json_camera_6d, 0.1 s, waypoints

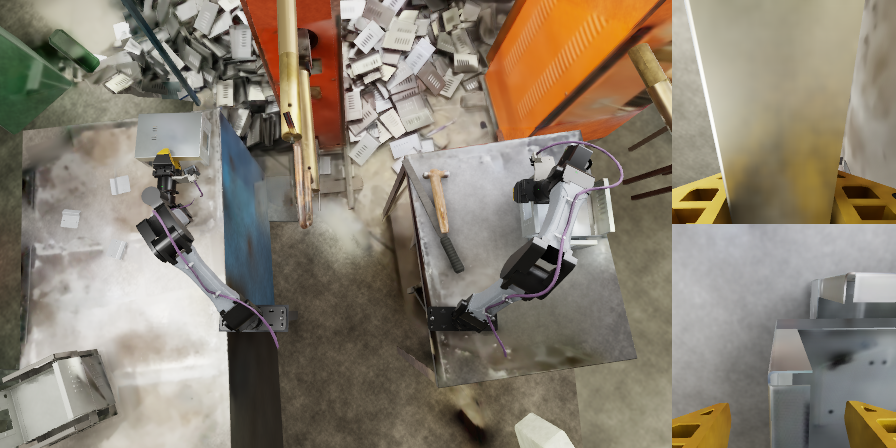R 555 -85 1165, 6 4 100, 100 -1 -6, 56. L -541 -228 1329, 0 -98 19, 4 19 98, 34. Camera 1257, -5 -21 -98
{"right": {"position": [0.555, -0.085, 1.165], "rotation": [-0.008, -0.999, 0.042, 0.998, -0.010, -0.058], "gripper": 0.056}, "left": {"position": [-0.541, -0.228, 1.329], "rotation": [0.999, -0.010, -0.036, 0.037, 0.187, 0.982], "gripper": 0.034}}

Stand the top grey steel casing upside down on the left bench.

{"right": {"position": [0.553, -0.085, 1.166], "rotation": [-0.014, -0.999, 0.045, 0.998, -0.017, -0.064], "gripper": 0.056}, "left": {"position": [-0.542, -0.226, 1.332], "rotation": [0.999, -0.013, -0.040, 0.042, 0.193, 0.980], "gripper": 0.000}}
